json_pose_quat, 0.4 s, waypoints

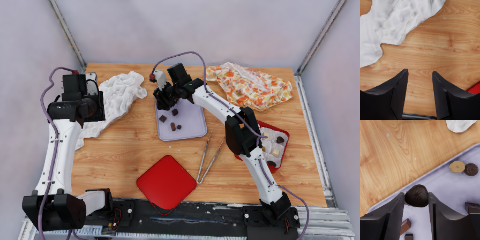R 438 131 101, 21 74 -63, 93 -35 -11, 33. L 288 335 239, 63 7 -77, 12 -99 0, 32. Camera -168 14 976, 51 3 -86, 4 -100 -1
{"right": {"position": [0.438, 0.131, 0.101], "rotation": [0.282, -0.755, -0.497, -0.321], "gripper": 0.033}, "left": {"position": [0.288, 0.335, 0.239], "rotation": [0.020, -0.940, -0.055, -0.337], "gripper": 0.032}}

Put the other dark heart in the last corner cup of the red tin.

{"right": {"position": [0.411, -0.034, 0.123], "rotation": [0.196, -0.780, -0.475, -0.357], "gripper": 0.023}, "left": {"position": [0.288, 0.335, 0.240], "rotation": [0.020, -0.940, -0.054, -0.337], "gripper": 0.031}}
